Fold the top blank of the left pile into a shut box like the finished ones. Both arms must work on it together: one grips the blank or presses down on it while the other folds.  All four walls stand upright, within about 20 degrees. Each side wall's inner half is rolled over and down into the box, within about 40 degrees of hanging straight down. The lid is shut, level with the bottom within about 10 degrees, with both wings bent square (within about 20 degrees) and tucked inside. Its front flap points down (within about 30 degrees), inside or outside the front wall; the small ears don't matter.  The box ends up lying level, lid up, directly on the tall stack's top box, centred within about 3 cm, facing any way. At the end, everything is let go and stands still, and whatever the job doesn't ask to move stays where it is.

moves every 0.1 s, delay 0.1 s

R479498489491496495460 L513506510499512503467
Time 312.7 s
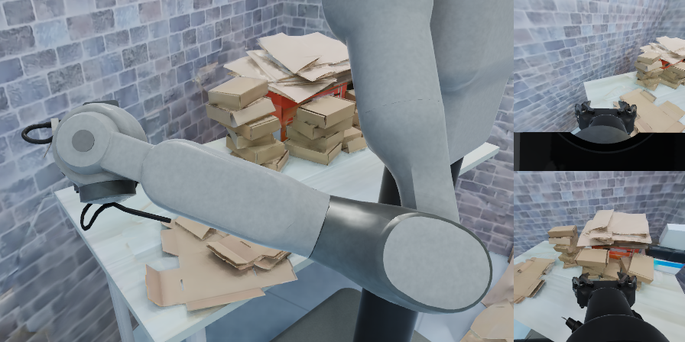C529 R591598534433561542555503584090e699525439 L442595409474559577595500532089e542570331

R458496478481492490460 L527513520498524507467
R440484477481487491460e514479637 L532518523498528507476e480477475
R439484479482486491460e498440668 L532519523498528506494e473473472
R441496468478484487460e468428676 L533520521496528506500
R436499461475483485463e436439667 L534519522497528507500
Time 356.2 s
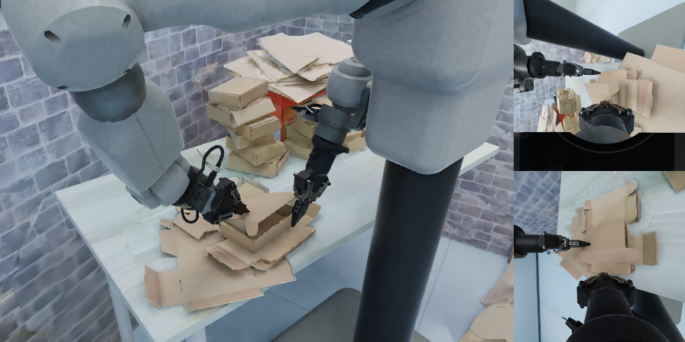C529 R521635428465590473561544566000e602568518 L498631438551564557456577454000e464513339

R497496499e497495504 L509510497
R497497500 L505507497
L504506497
L503506497
L504507497
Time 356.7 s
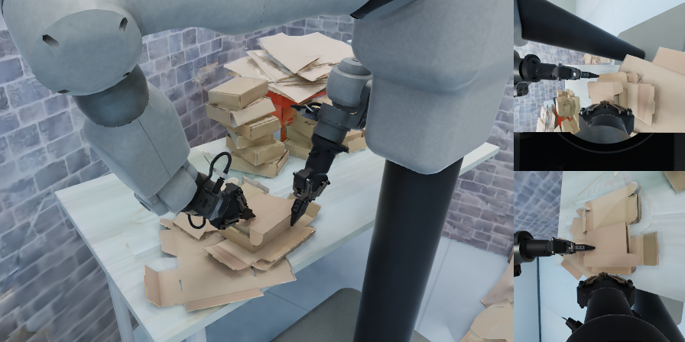C529 R520635428464589473560544566000e601567519 L501634438552564557456577454000e463514341

L504507497
L505506497
L505506497
L503505497
L502504497
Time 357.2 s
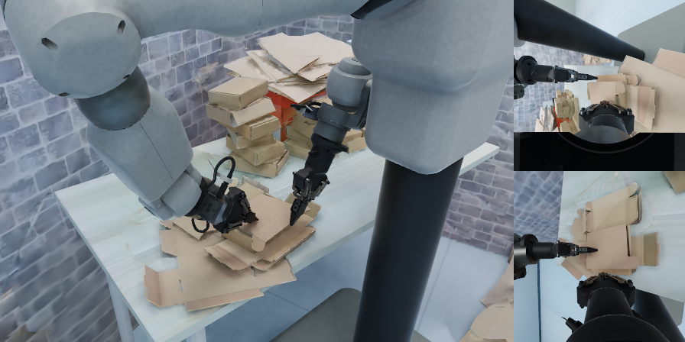C529 R520634428464589473560544566000e601567519 L503636437552564557456577454000e463515342

L501503498
L501502498
L501502498
L501502498
L501501499
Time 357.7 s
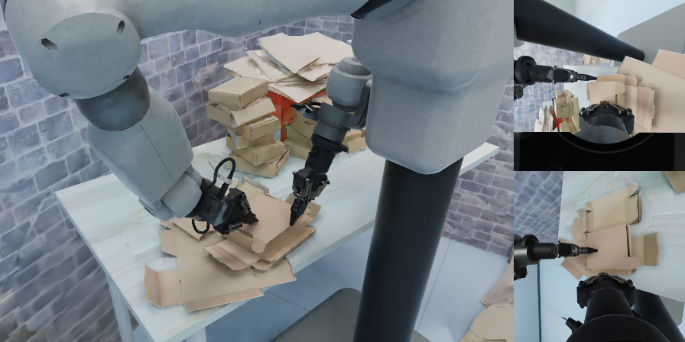C529 R520634428464589473560544566000e601567519 L503636437552564557456577453000e463515342

hold
hold
hold
R496498506502499503524 L503501499499499500500
R491496512504499506524 L506502499499498500500
R493506511504500504520 L509501499500497500500
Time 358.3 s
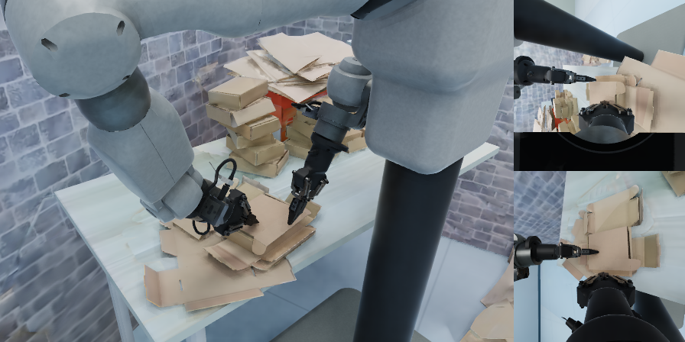C529 R518634429461589474558545567011e601567519 L503637437551564557456577453000e463515342

R496517507502501502506 L509501499500497500500
R498520505 L506500499
R500519504502501500500 L502499499
R497513506503501501500
R495509506502502502500
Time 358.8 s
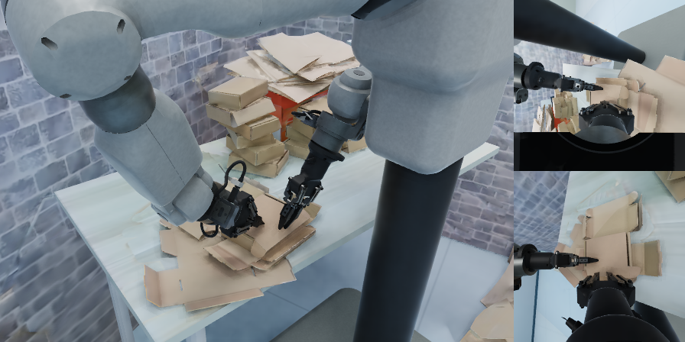C529 R516639432457588478557545569023e602567519 L506638436549564558458576451000e463516342

R493503507502502502500
R496500506
R498499504 L492493510499501499500
R498499503 L485487520498502498500
R499500502 L477489532499503500500
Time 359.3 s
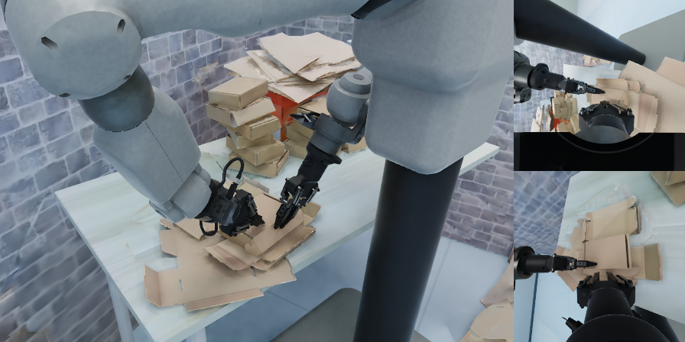C529 R514640434455587481557545569023e602567519 L504635439552565556459576450000e462516343

R499500502 L476495533498504500500
R500501502 L480498526498503500500
R500501502 L480499524499502500500
L483500522498502500500
L483499523498502500500
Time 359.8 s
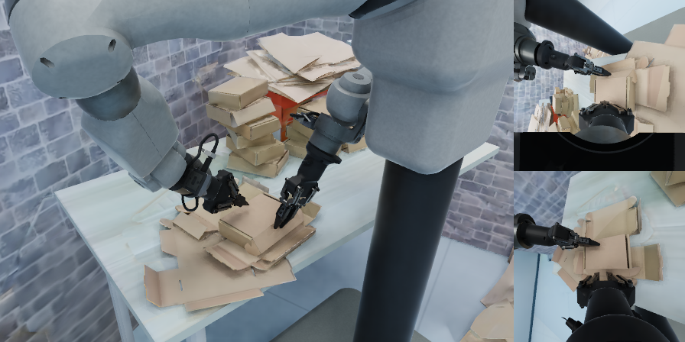C529 R513640434455587481557545569023e602567519 L496634450556566551458575449000e459519350

L486498518499502500500
L491504510
L496509504
L500510501
L500509500
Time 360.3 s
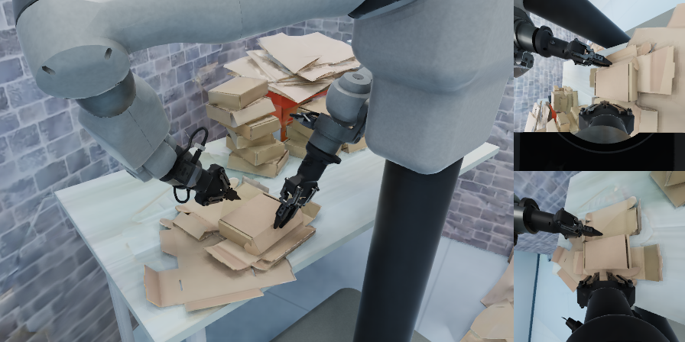C529 R513640434455587481557545569023e602567519 L493636456557566549457574449000e456521357

L500507500
L500506501
L501506501
L501505500
L500506500
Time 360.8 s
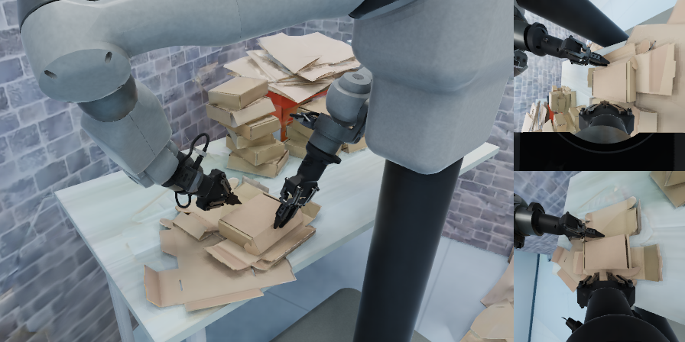C529 R513640434455587481557545569023e602567519 L493639456557566549457574449000e456523358

L500504500
hold
Le498497504
Le498497504
hold
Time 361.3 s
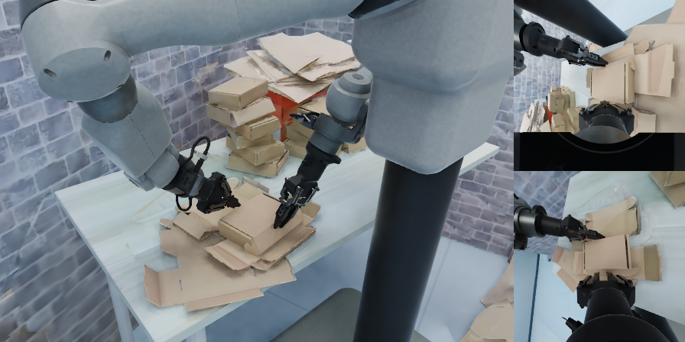C529 R513640434455587481557545569023e602567519 L493640456557566549457574449000e456523359

hold
hold
R498499501501501501500 L502500498
R497499503 L504500494
R497499502501500502500 L507500491
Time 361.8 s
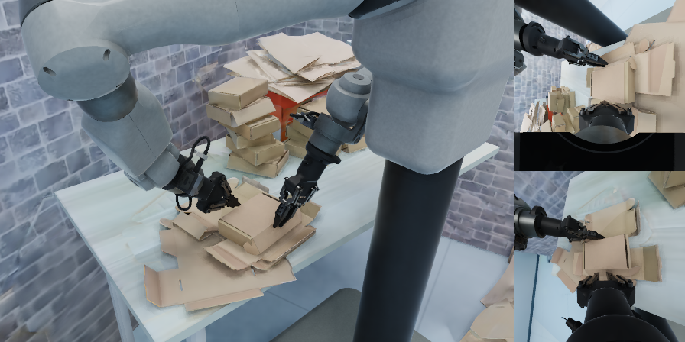C529 R513640435454587482558544569023e602567519 L493640456556566549456574449000e456522359

R497499502 L509500490
R498489501 L508491493
R498478501 L507482494
R494471502 L505475497
R493470502 L505474499
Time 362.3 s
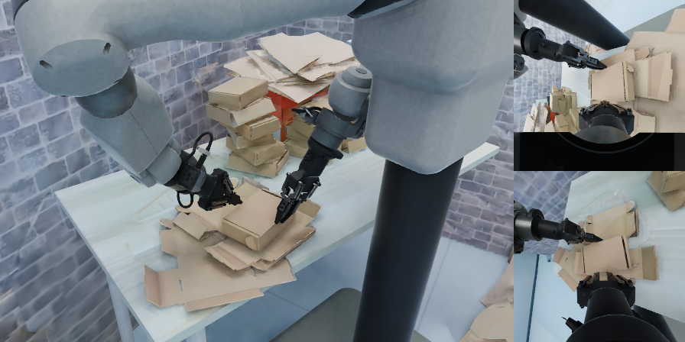C529 R514635435455587482557544569023e602566520 L494634454556567549456574449000e457520355

R493480502 L505484499
R494490501 L505494498
R495496502 L506499497
R495496502 L505500497
R495496502 L505500497
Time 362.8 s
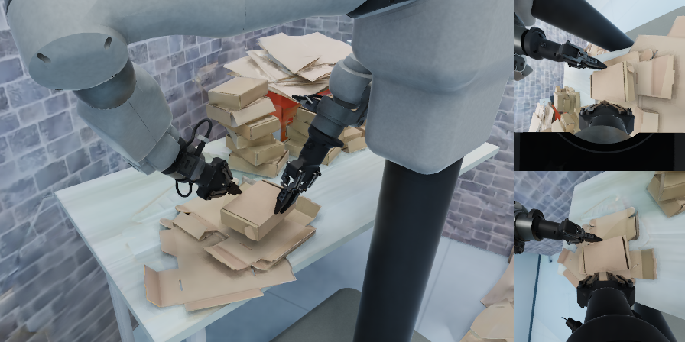C529 R513631435454587482557544569023e600565521 L494630454556567550456574449000e458517352

R495496502 L505500497
R495497502 L505500497
R496498502 L505501497
R496498502 L505501497
R496498502 L505501497
R496498502 L505501497
R496498502 L504501497
R496498502 L504501497
R496498502 L504501496
R496498502 L504501496
R496498502 L505501497
R497498502 L505501497
R497498502 L505501497
R495478512502500503500 L503481506499499499500
R495458522503499504500 L501461515499498499500
R493448528503499505500 L500449522501498500500
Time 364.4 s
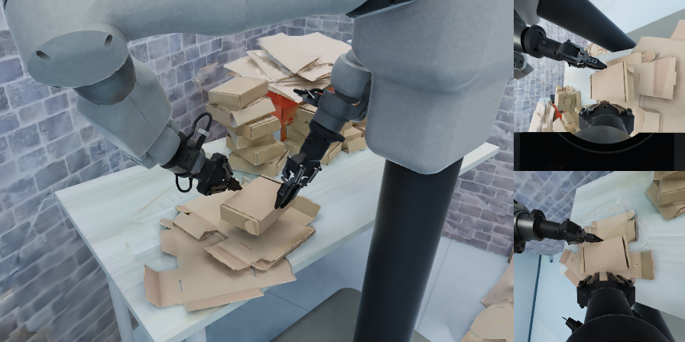C529 R513626437453587483556544570023e600562522 L494625455555567550458574447000e458516350

R493448529503500505500 L500449523501498500500
R493448529504500505500e496463525 L500449522501498500500
R493447529504500506500e495457526 L500448522501498500500
R493447530505500507500 L499448522501497500500
R494448530505500507500 L499449522501498500500
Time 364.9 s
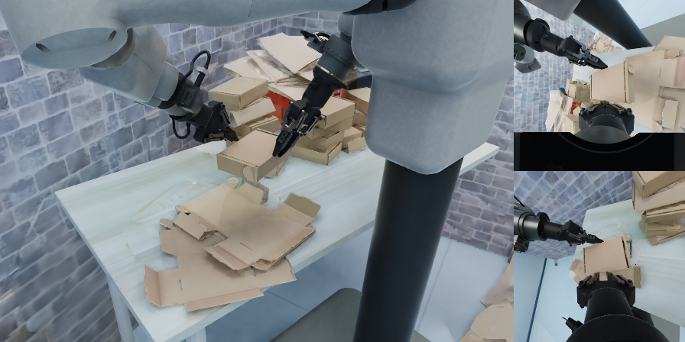C529 R512598450446583486551545573023e601545534 L491597468551567554462574444000e460510346

R494449531505500507500e507456521 L500450524501498500500
R493450533505500507500e511450521 L499451526501498500500
R492462537505500506500 L498463529502498500500
R492474539504500506500 L497475531502497500500e491505518
R494480539503501505500 L498482530500497500500e490506521
